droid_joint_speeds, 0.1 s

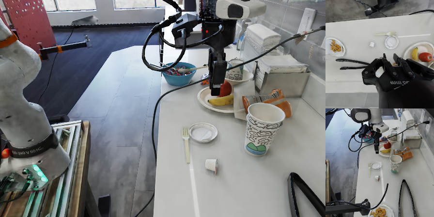R joints -11 -5 -1 -123 -3 121 9, 520 -118 198, 3 -6 -100, 33 94 -5, 35. Camera 292 -540 446, 17 82 -55, 97 -23 -4

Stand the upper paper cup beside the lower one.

[-0.04, 0.40, -0.01, 0.56, 0.10, -0.19, -0.03, 0.60]
